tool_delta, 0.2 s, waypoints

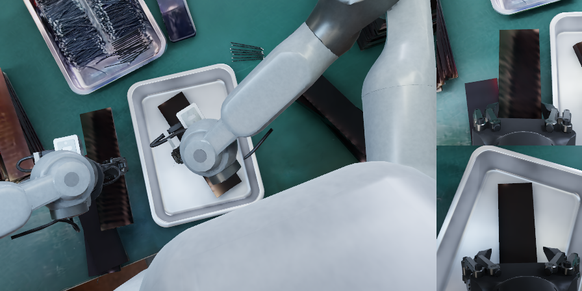R -49 992 180, -13 97 20, 83 -1 55, 89. L -252 948 112, -5 98 21, 97 0 23, 72. Camera 1048, 0 99 17, 100 0 0

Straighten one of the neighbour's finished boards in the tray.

R496500511500499500500 L500500500500500500487
